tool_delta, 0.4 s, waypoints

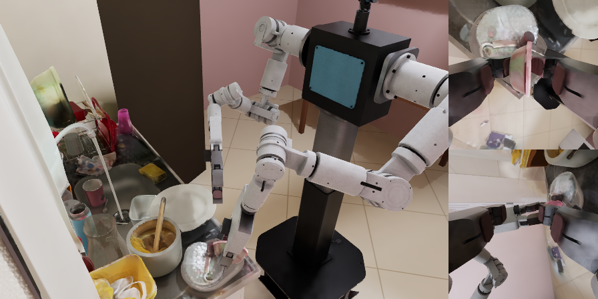R -21 718 805, 5 25 -97, 1 97 25, 86. L -1 881 700, -24 94 23, 22 -18 96, 21. Base. Camera 945, 0 56 83, 100 0 0

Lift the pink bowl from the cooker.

R500500500500500500499 L500500501499500500501 B500500500
